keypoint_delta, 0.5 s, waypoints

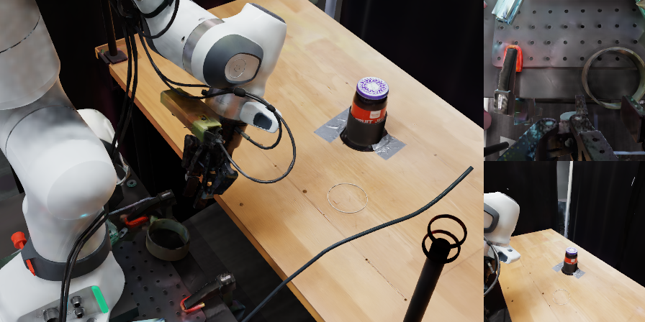R -77 859 771, -36 86 -36, -55 12 83, 36. Camera 973, 0 71 71, 100 -1 0

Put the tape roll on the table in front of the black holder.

R466605461502499496497500503
